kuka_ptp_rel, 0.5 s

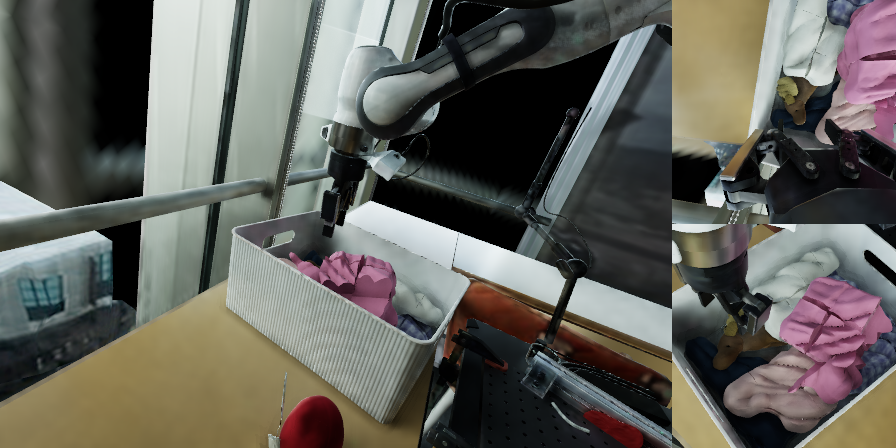R joints -8 35 4 -96 -10 130 -9, 674 -75 165, -1 -9 -100, -19 98 -8, 66. Camera 400 523 405, 39 -86 -33, -84 -48 25

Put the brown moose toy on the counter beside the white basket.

PTP_REL {A1 -0.11, A2 6.43, A3 -0.81, A4 0.34, A5 -0.98, A6 6.21, A7 0.48}
GRIP(66.4)
